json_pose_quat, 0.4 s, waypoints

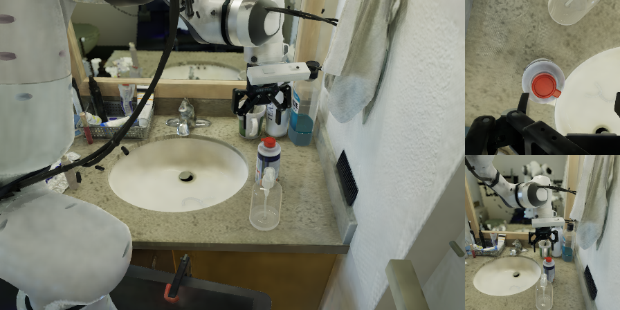R 531 -213 195, -17 -7 -98, -45 89 1, 88. Camera -206 -287 714, 75 15 -64, 21 -98 1
{"arm": {"position": [0.531, -0.213, 0.195], "rotation": [0.090, 0.229, -0.969, 0.014], "gripper": 0.088}}

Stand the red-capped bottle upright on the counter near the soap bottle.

{"arm": {"position": [0.533, -0.215, 0.193], "rotation": [0.089, 0.230, -0.969, 0.014]}}
